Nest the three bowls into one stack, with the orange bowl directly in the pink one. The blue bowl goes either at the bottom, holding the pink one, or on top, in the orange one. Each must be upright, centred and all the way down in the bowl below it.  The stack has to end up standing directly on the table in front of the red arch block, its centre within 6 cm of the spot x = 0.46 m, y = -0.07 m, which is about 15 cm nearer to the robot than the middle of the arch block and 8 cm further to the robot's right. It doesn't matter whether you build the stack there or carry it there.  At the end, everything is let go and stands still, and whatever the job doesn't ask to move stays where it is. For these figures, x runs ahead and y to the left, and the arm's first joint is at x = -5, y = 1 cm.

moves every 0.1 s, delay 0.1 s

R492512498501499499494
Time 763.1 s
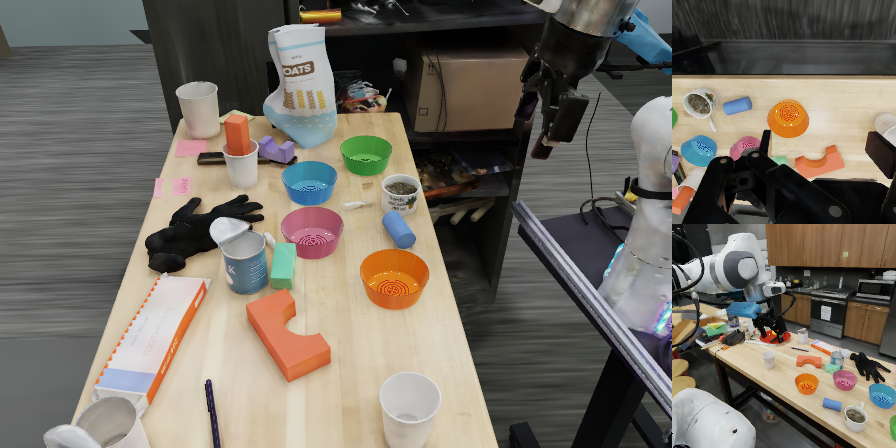C538 R564598424484598509500509400089e689549451

R483525497502499498494
R483524497502499498500
R477531496503498498492
R474534496504498498492
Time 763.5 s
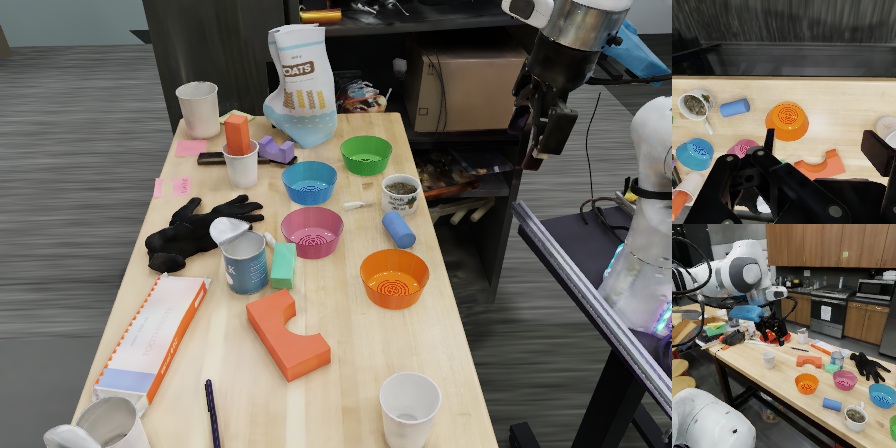C538 R562603424486599510501510400082e686547451

R470538496505497498493
R476530498504498499500
R475531499504498499491
R473532500505498499491
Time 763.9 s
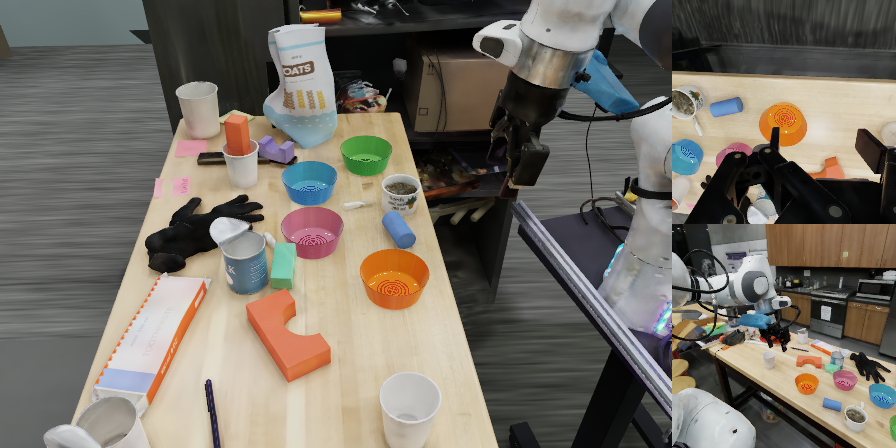C538 R555614421490599512504512401074e677541449

R470537500505498499492
R475530500505499499500
R474532499505499499491
R472533499505499499491
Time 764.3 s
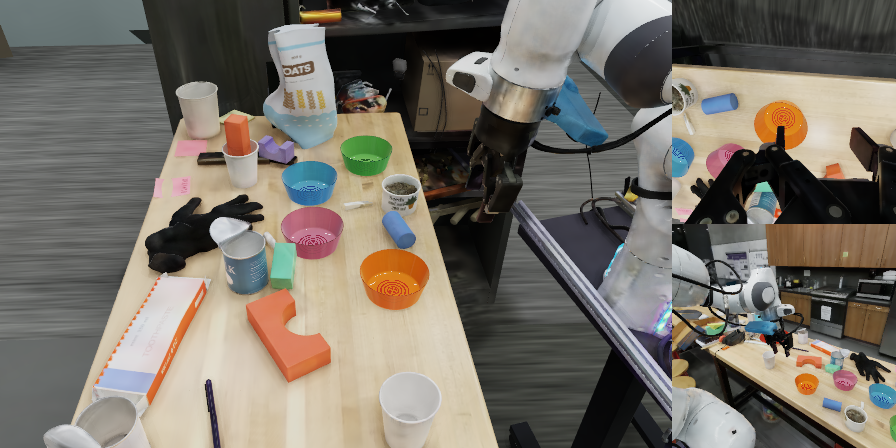C538 R549623421492599515507515401065e667537446

R468536498505498499492
R473527498504499499500
R472529498504499499492
R469530497504499499492
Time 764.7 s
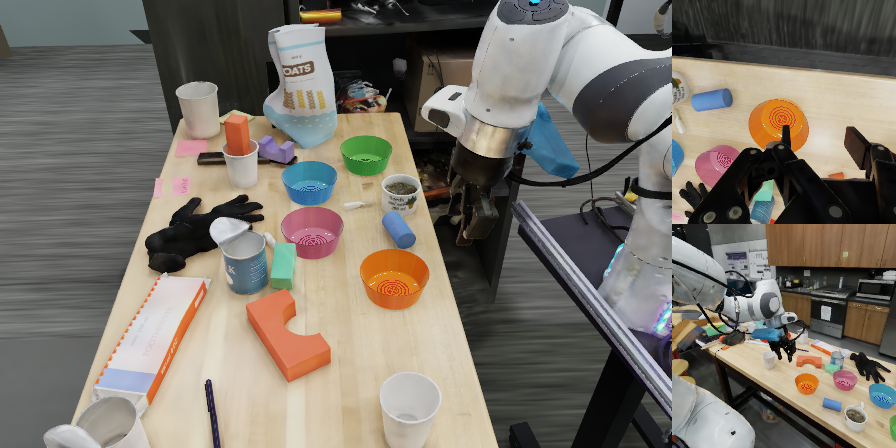C538 R543633420494598518510518402056e656534444

R466534496504499499492
R472527496503499499500
R472530497503499499493
R472529498503499500493
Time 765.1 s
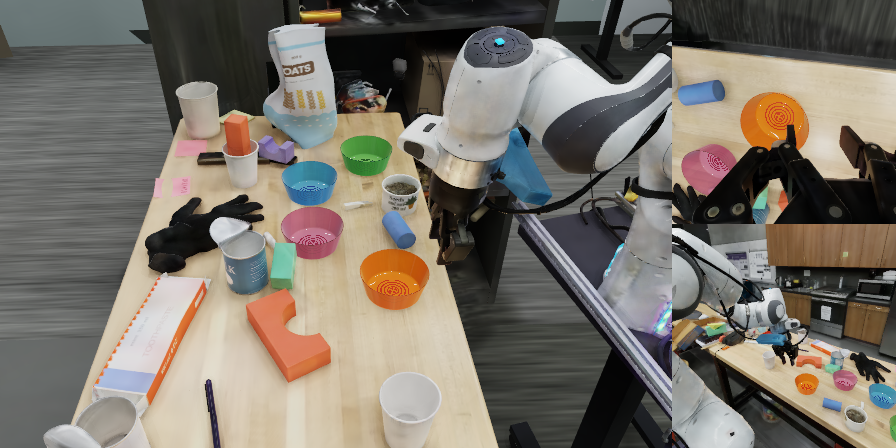C538 R537643419496598520512521403046e645533441

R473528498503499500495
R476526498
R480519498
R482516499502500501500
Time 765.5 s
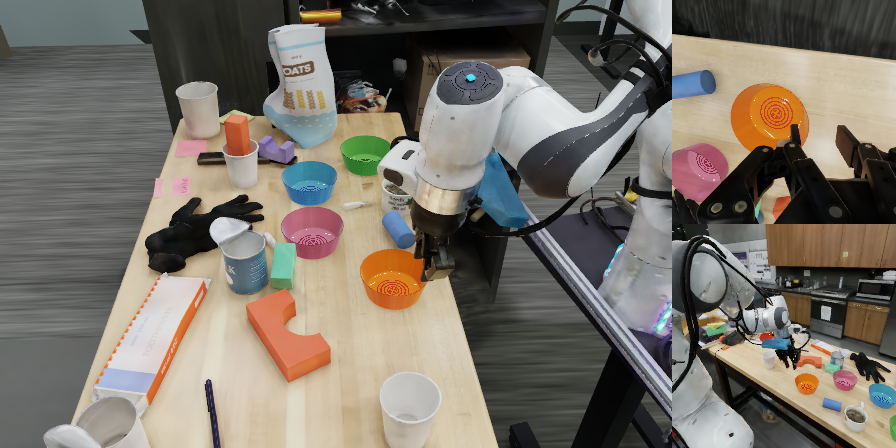C538 R532651418498598522514522403041e635533440

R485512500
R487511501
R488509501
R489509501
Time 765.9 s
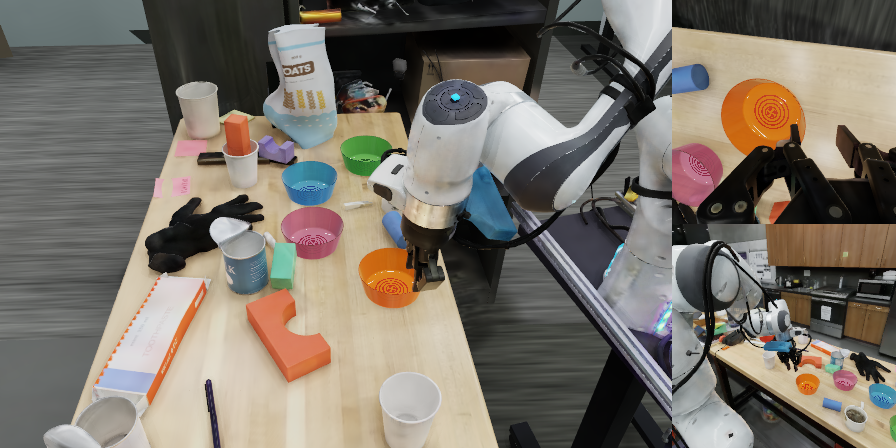C538 R530655418498597523514523404041e629533440

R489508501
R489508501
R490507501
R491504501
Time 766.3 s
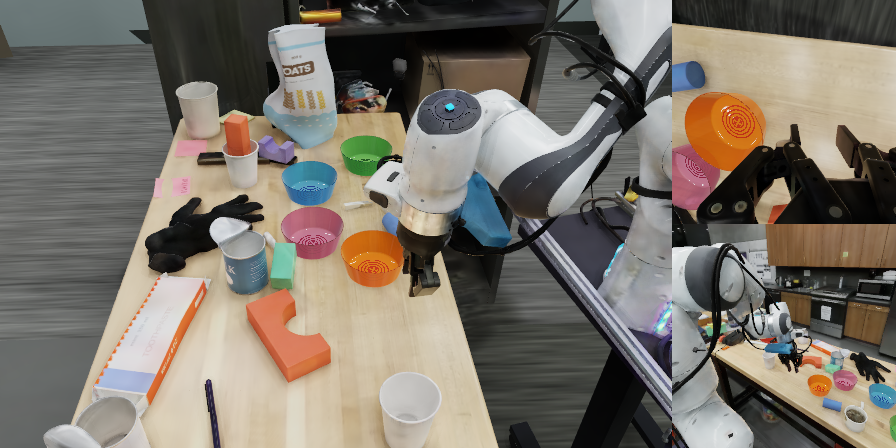C538 R529657419498597523514523404041e627534440

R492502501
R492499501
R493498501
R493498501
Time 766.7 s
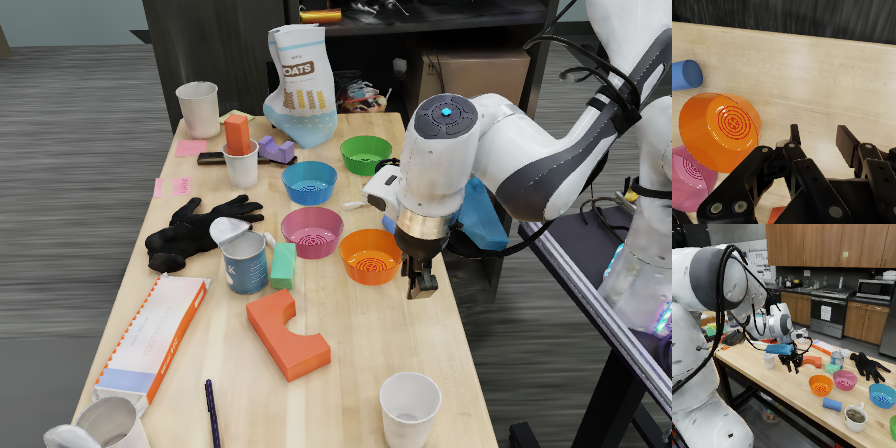C538 R528658418498597523514523404041e626534440

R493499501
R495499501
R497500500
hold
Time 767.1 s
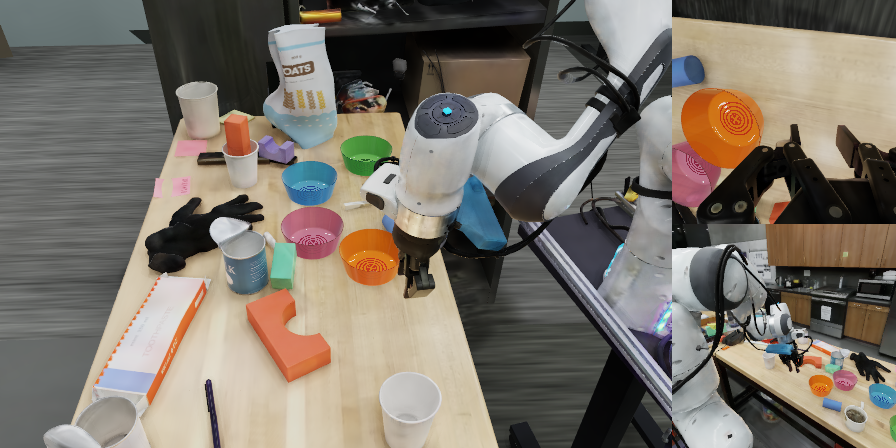C538 R527658419497597524513524404041e626534440

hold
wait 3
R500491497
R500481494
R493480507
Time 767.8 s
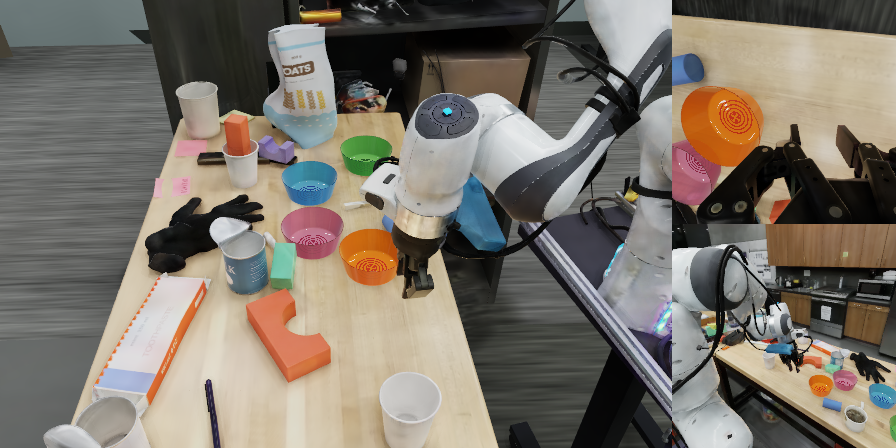C538 R525657418495597523513524404041e625534440

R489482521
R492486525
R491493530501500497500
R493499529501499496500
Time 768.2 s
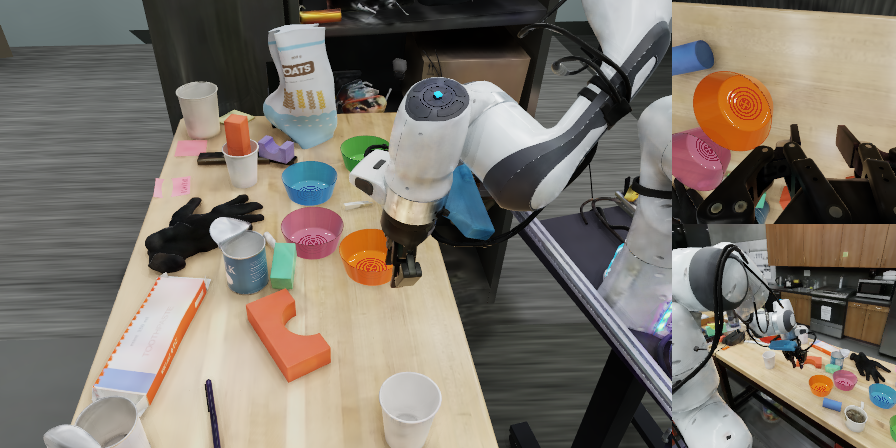C538 R521654423494597523511524403041e625534440

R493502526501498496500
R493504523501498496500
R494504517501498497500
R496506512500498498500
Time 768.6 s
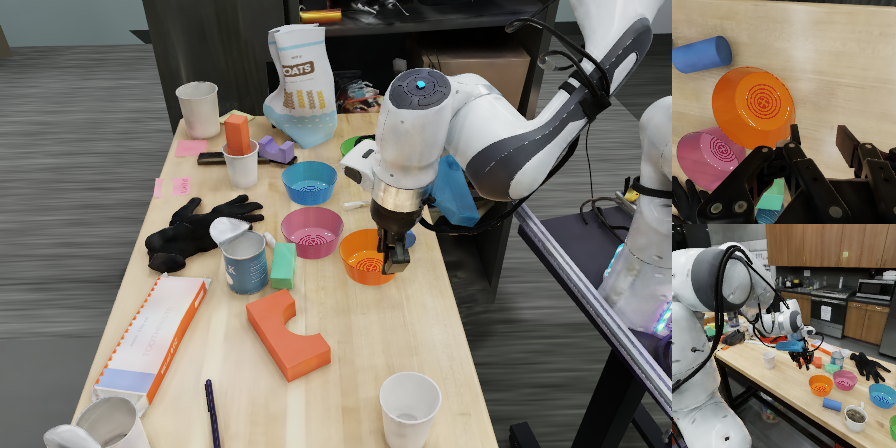C538 R518654429496597524511524404041e623534441

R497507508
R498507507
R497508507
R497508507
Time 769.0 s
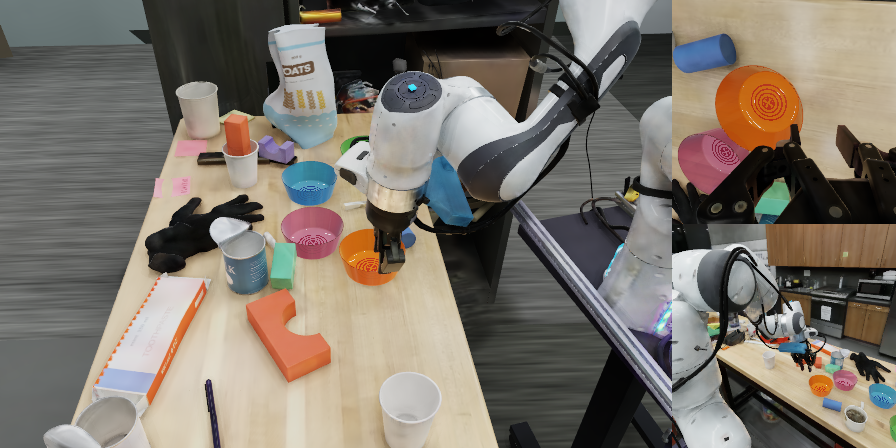C538 R517657431496597524511524404041e621535441

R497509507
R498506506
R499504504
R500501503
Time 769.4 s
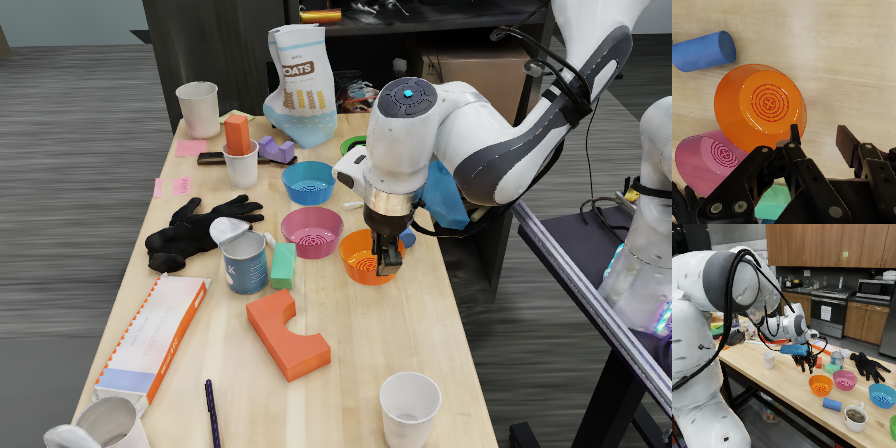C538 R517659432496597524512524404041e619535442

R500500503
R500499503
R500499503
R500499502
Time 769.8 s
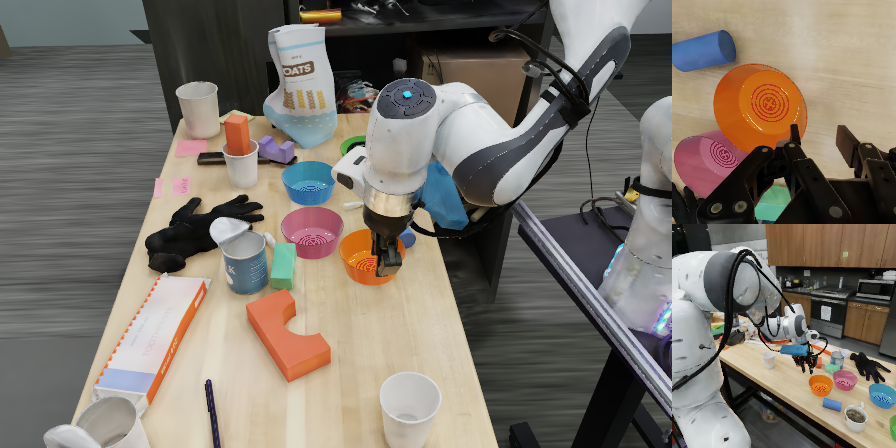C538 R517659432496597524512524404041e619535442

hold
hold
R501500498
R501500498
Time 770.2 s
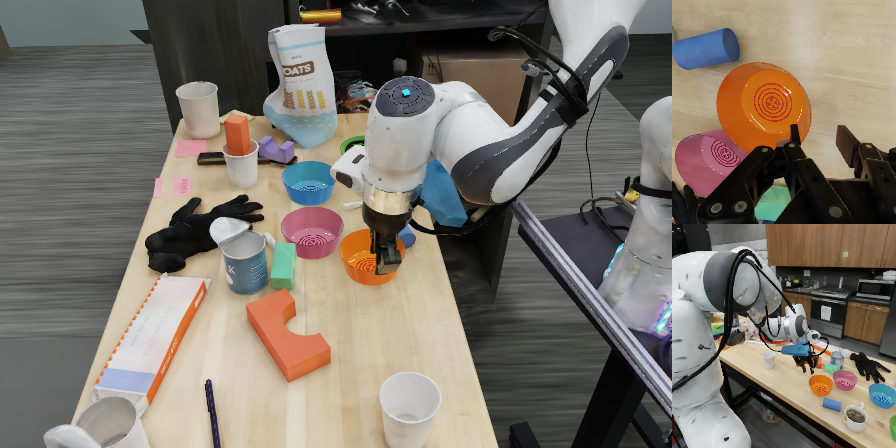C538 R516659433496597524514524404041e619535442

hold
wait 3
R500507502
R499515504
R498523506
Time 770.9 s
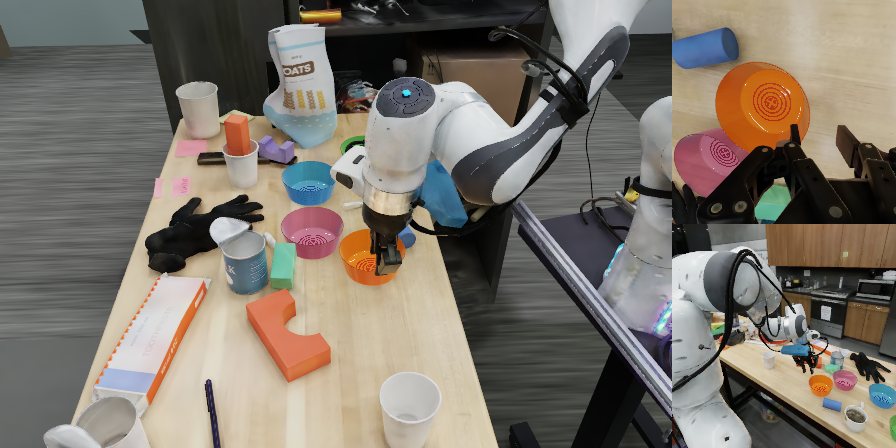C538 R516659433496597523514524404041e618536442

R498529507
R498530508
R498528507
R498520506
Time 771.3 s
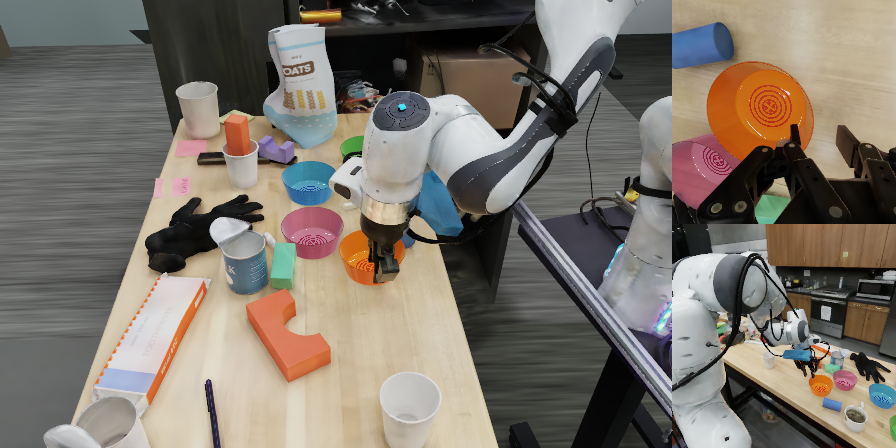C538 R516666434497597523515523404041e615536442

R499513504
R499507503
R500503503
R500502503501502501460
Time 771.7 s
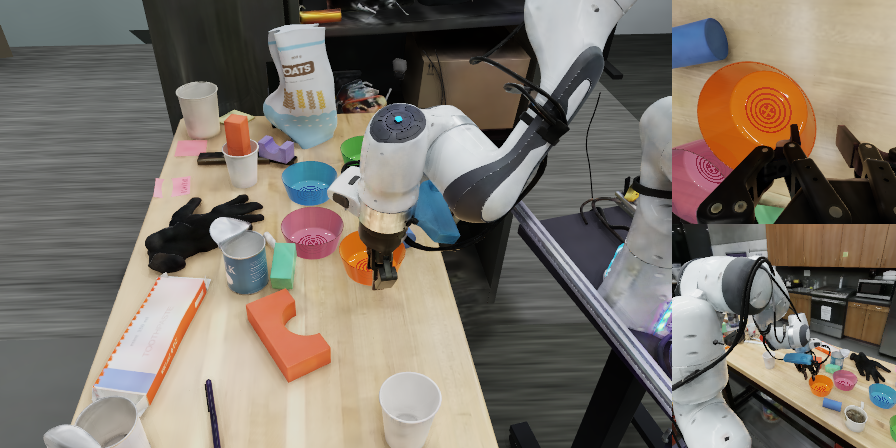C538 R515669435497597523515523404041e612537443

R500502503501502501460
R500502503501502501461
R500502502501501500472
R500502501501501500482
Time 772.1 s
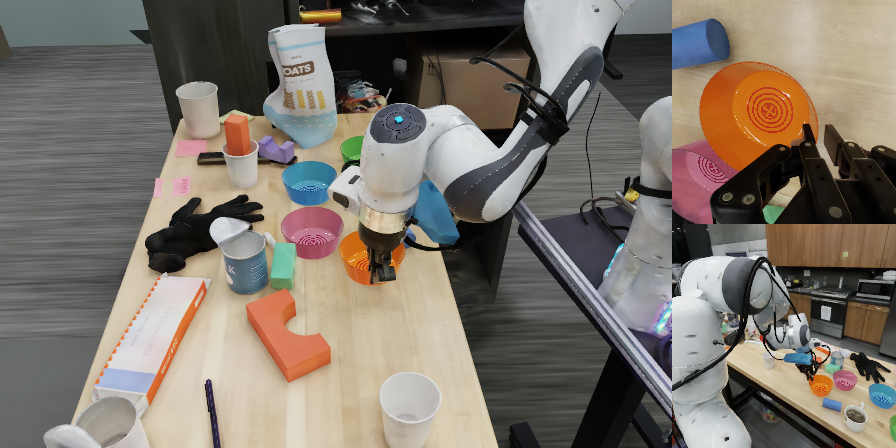C538 R515669436497597523514524404008e612537443

R501502500500501500492
R501502498
R501502498
R501502498
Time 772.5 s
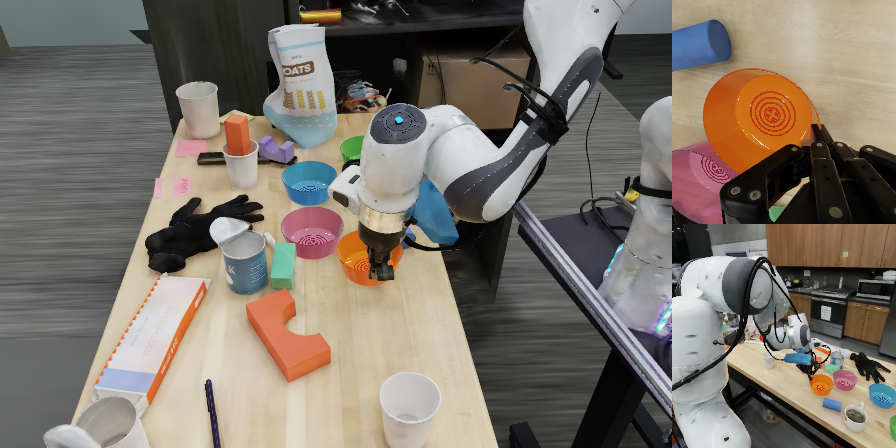C538 R515669436496597524513524404002e612537443

R501502498
R501502498
R501502498
R501502498
R501493499
R501483499
R501465499
R501447499
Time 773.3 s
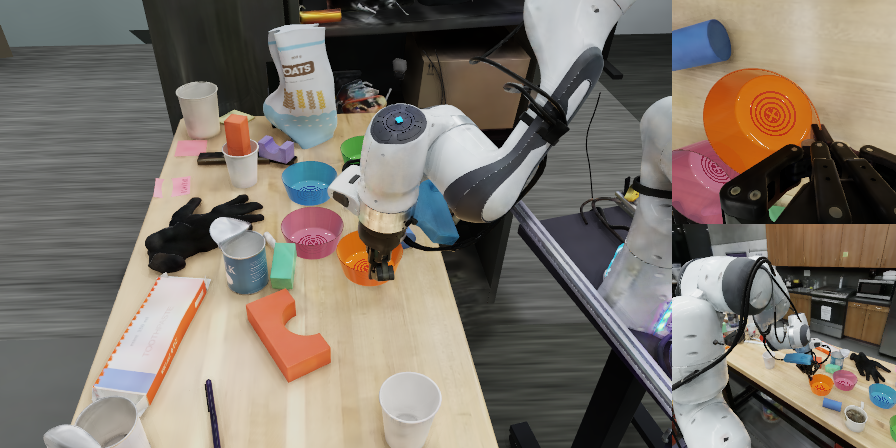C538 R515669435496597524513524404002e613537443

R490437510500497499498
R479435520501494499498
R471450528500492499498
R466468533500492498498
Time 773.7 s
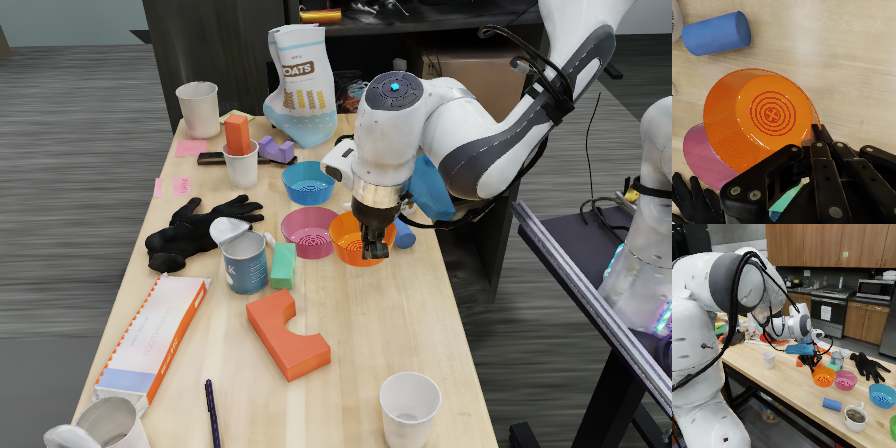C538 R509655438494597524516525405002e616536443

R467483532499492497498
R467491530499493497498
R468494525499493497498
R470494521499494497498
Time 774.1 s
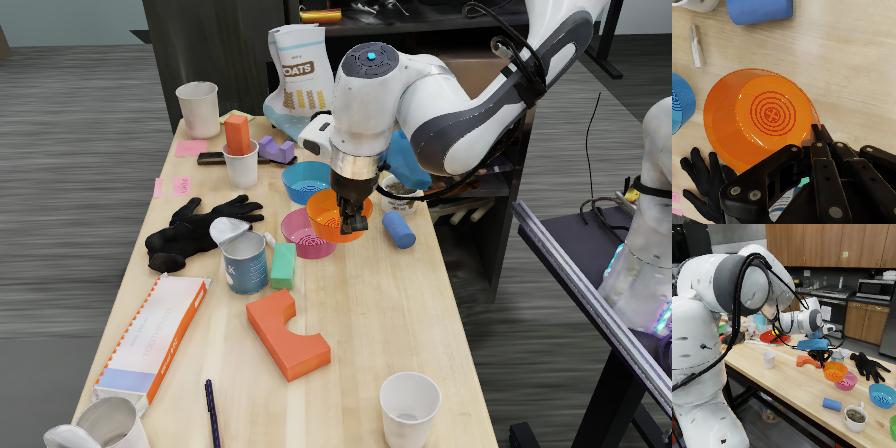C538 R501652447493597524522525406002e613537445

R473492518500494498498
R478491515500495498498
R483493512500496498498
R487494510500497498498
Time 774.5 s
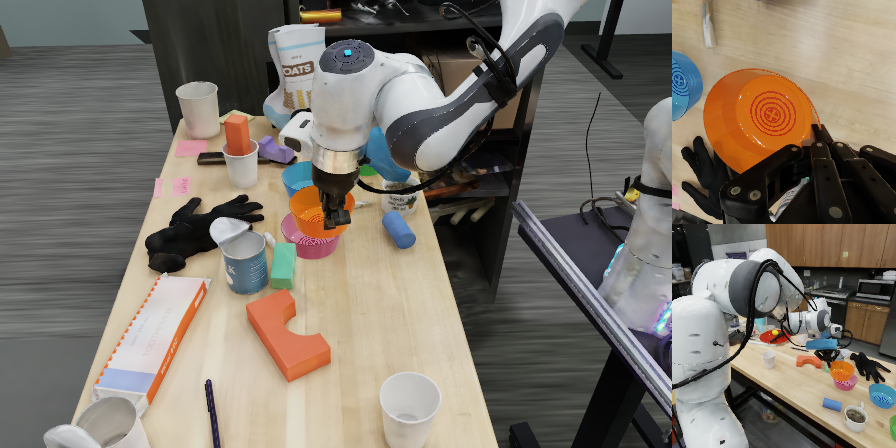C538 R495653451492597523526524407002e608539446

R489496509500497499498
R490496509
R490496510
R489496510
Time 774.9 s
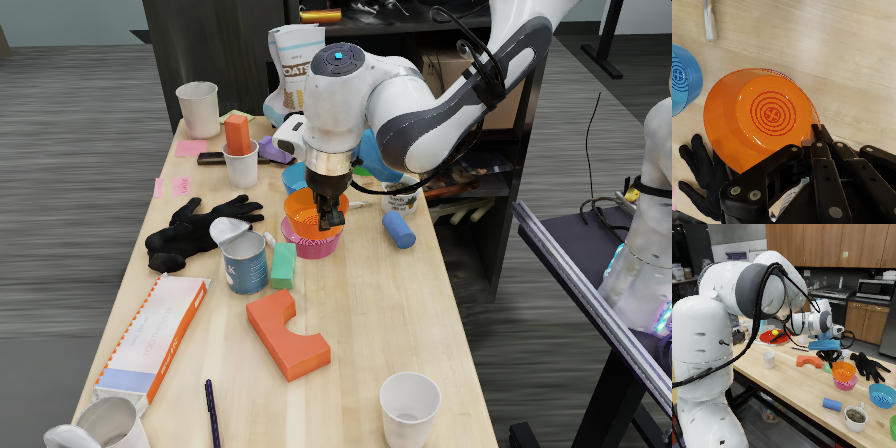C538 R493655452493597523528524407002e605540446

R490495509500497500498
R491493508
R492492507
R493490506
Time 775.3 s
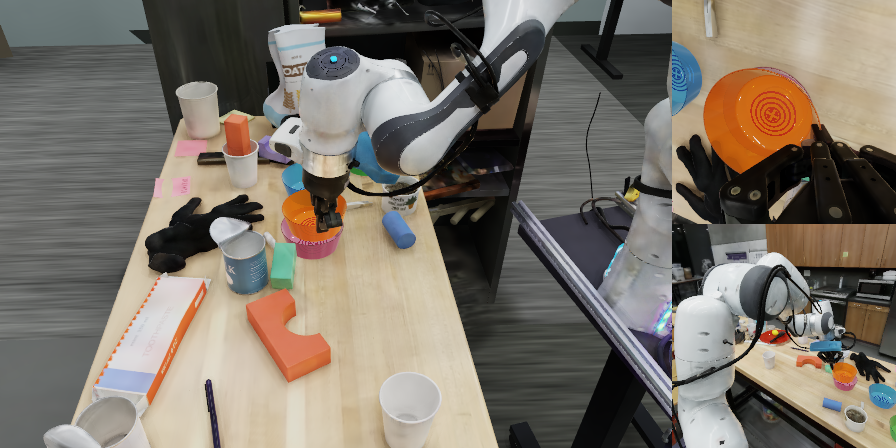C538 R492657453494597523528523407002e604541447

R493489506
R495490505
R497493502
R501497499
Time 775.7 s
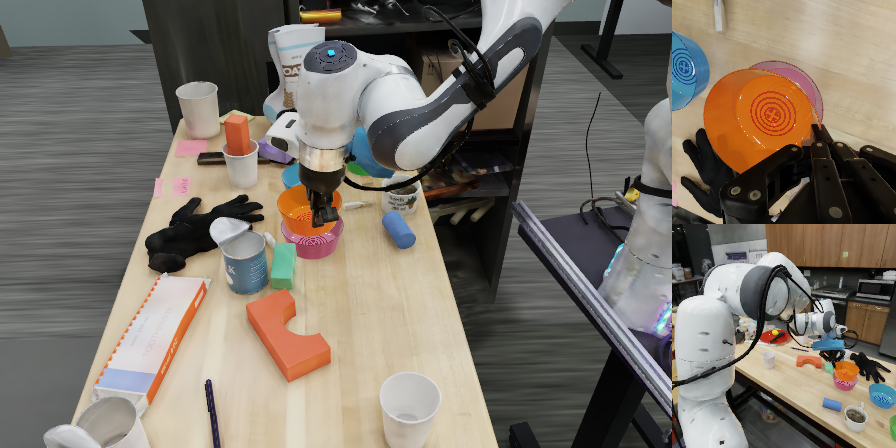C538 R490654455492597523530524408002e603541447

R503499497
R503500497
R504500498
R504500500
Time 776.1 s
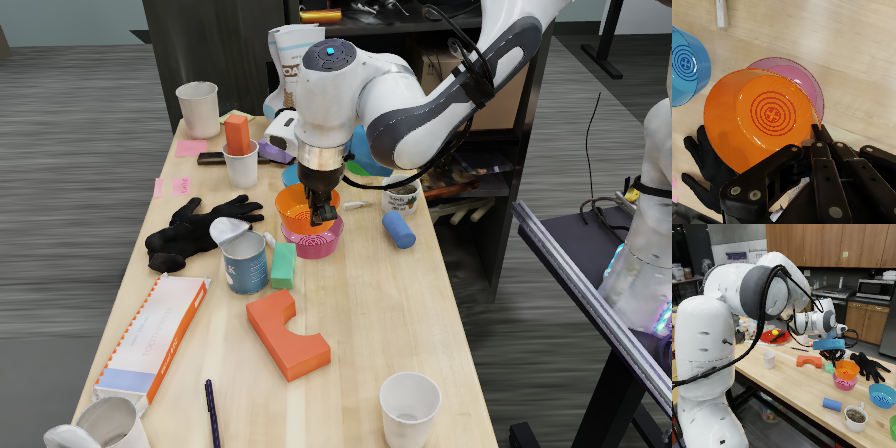C538 R490654454492597523530524408002e603541447

R504499501
R503499501
R503499500
R503499500
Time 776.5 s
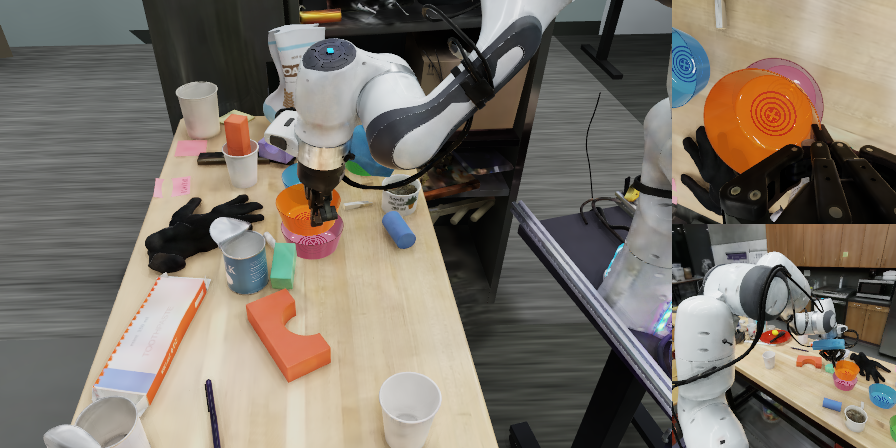C538 R490654454492597523530524408002e603541447

R502499500
R502499500
hold
hold
hold
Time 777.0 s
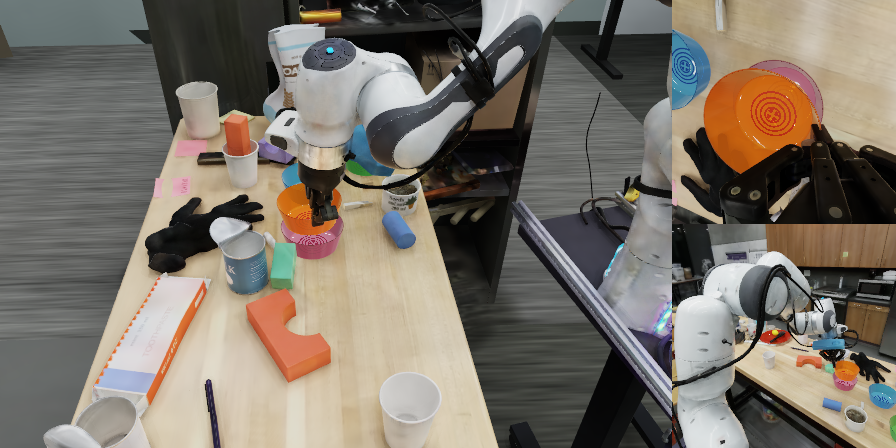C538 R490654454493597523530524408002e604541447

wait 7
R499511500
R499522501
R498530502
R495535502
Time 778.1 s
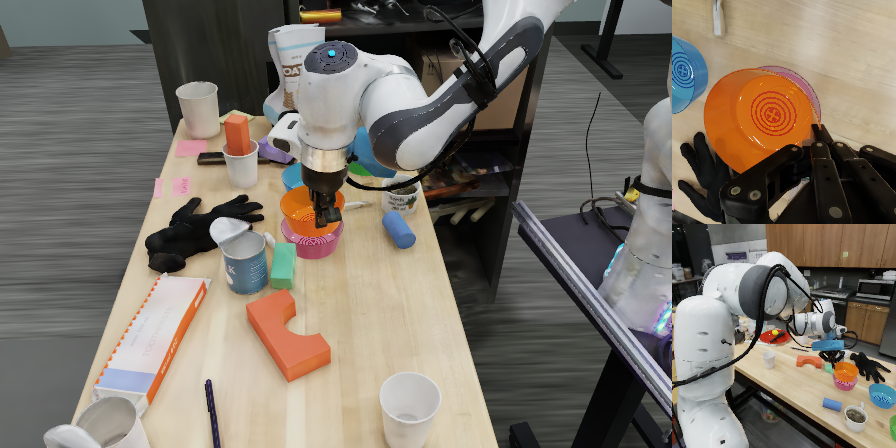C538 R493657454494597523531523408002e603541447

R492530503
R490522504
R490513504502501503498
R490508504502501503498
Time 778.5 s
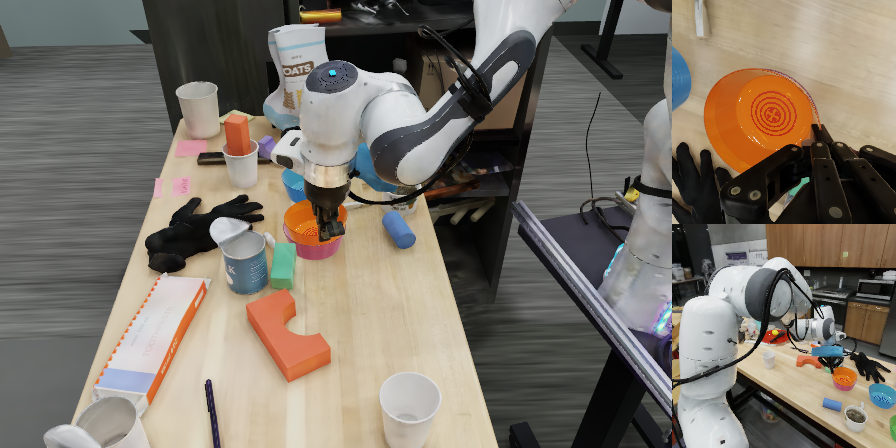C538 R493663454495598521531522407002e601542447

R490505504502501503534
R490505504502501503534
R490505504502501503531
R491506503502501502522
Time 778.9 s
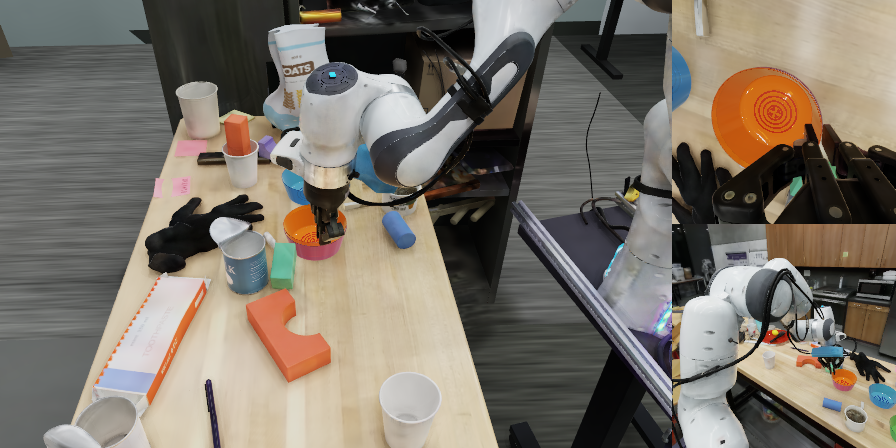C538 R492663454494597522530523408024e600543447

R493505502501500501512
R495504501
R496501500
R497499500
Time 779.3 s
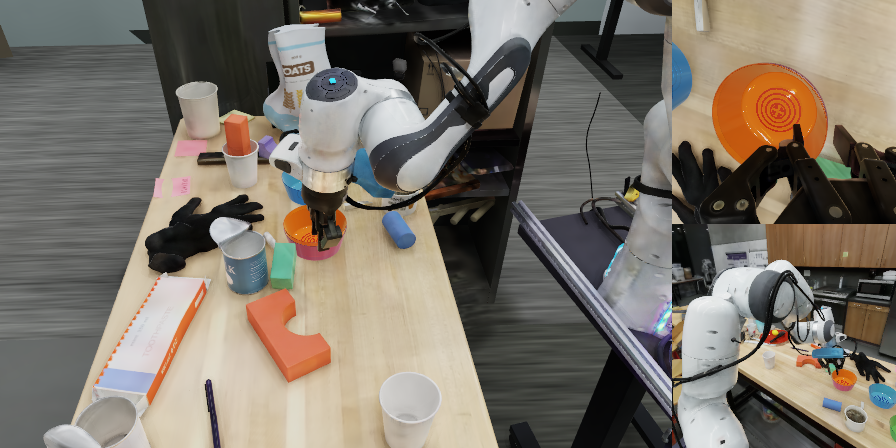C538 R491665455493597523530524408036e599543448

R498498500
hold
hold
hold
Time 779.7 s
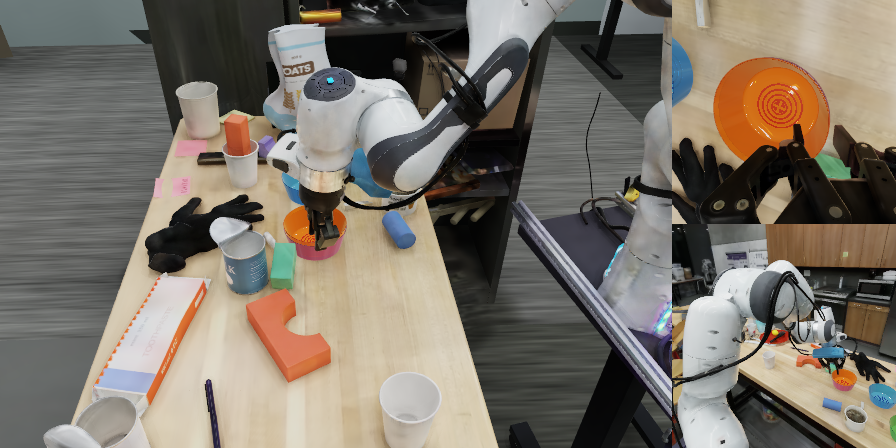C538 R490665455492597523530524408036e598544448

R502500500
R502509500
R501519501
R501525501
R499528501
R499521501
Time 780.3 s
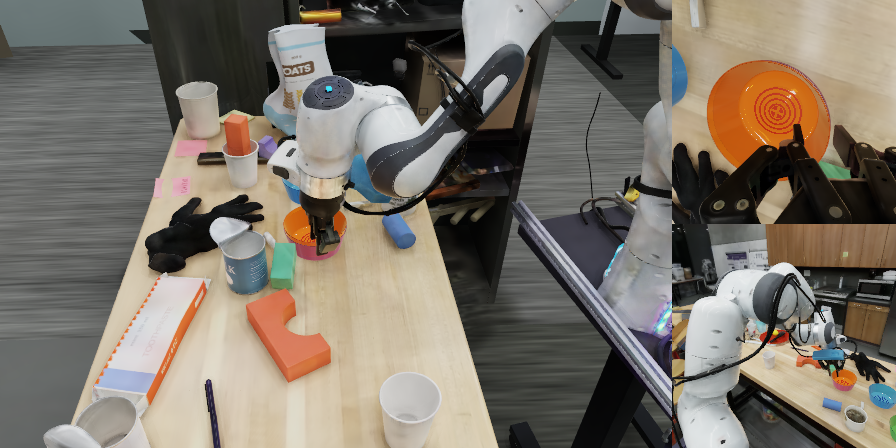C538 R491670455494597523531524408036e596545448

R499513500
R499505500
hold
R498499499500500502464
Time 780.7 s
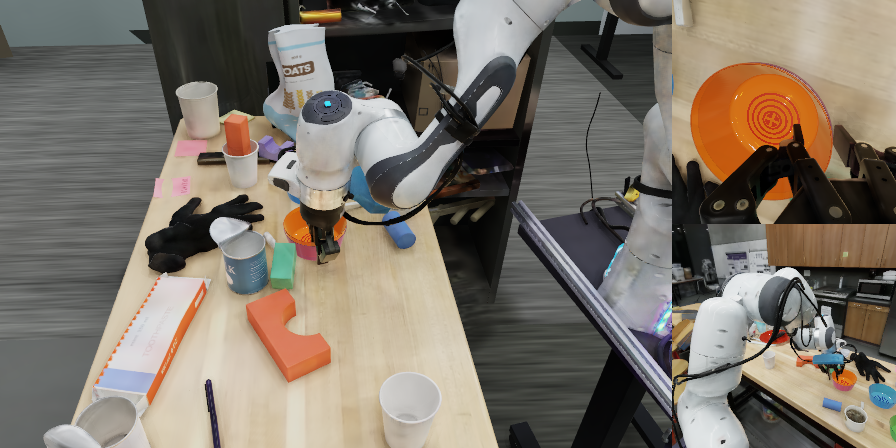C538 R491673456494597523531524408036e594546448

R498499499500500502464
R499499500500500501467
R501500500500500501477
R502500500500500500487
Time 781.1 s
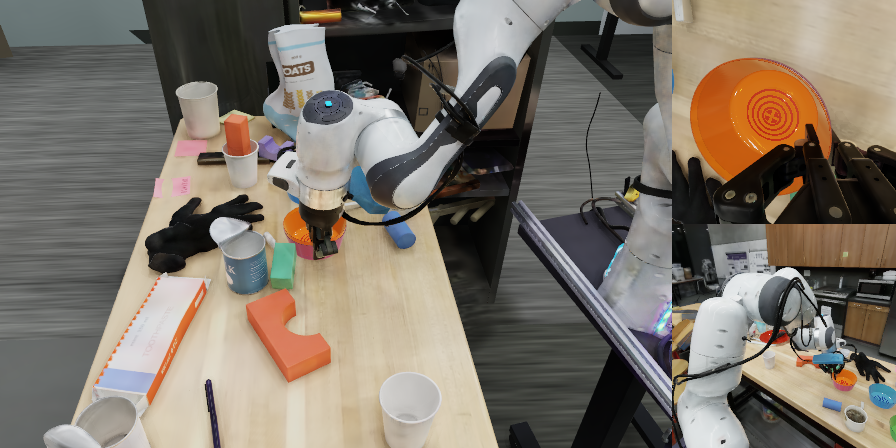C538 R490673456493597524530525408008e594546448

R502502499499500500493
R503503499499500500494
R502502499499500500494
R503502499499500500494
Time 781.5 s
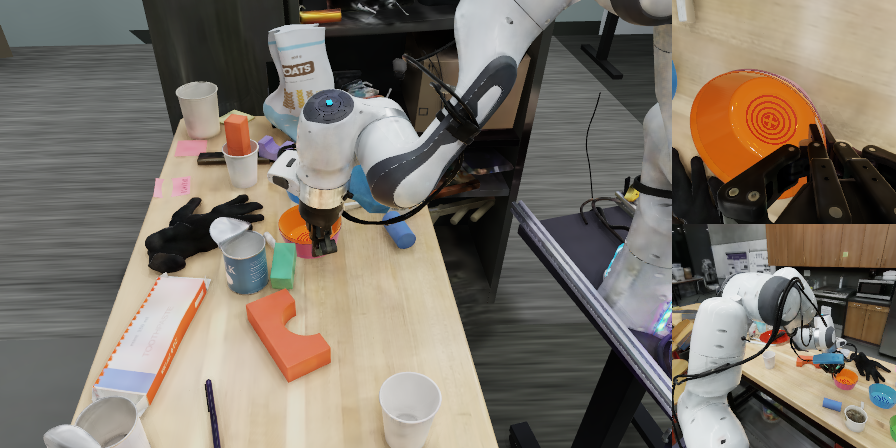C538 R490673456492597524530525408006e594546448

R503502499
R503502499
R503502499
R503502499
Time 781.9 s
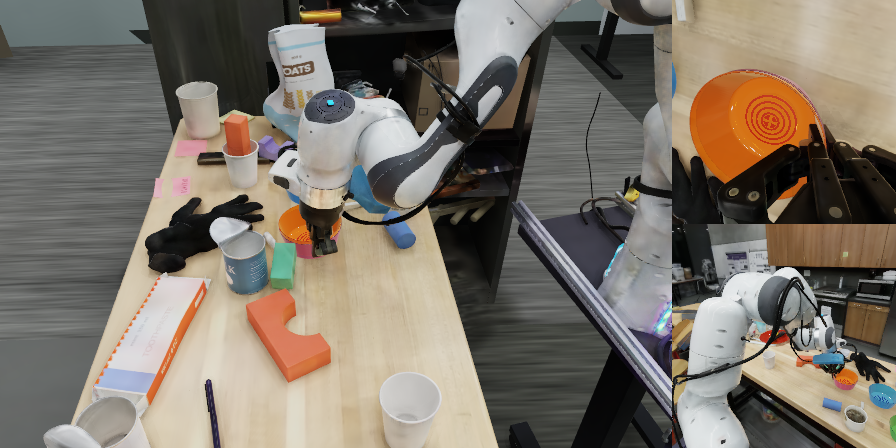C538 R490673456492597523530525408006e594546448

R502491499
R502481499
R503462499
R503443499
